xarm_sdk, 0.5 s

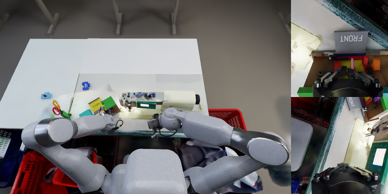R 345 -41 208, 22 26 -94, 91 30 30, 0. L 422 297 99, 43 26 -87, -55 83 -2, 14. Camera 59 -20 1171, 43 3 -90, 2 -100 -2
right.set_servo_cartesian([345.3, -41.4, 207.7, 162.4, -9.7, 111.2])
right.set_gripper_position(0)
left.set_servo_cartesian([422.0, 297.3, 98.9, -178.7, 30.0, -146.0])
left.set_gripper_position(134)

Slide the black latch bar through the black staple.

right.set_servo_cartesian([345.2, -41.4, 207.6, 162.5, -9.7, 111.2])
left.set_servo_cartesian([417.8, 303.8, 97.3, -178.9, 30.1, -146.0])
left.set_gripper_position(0)
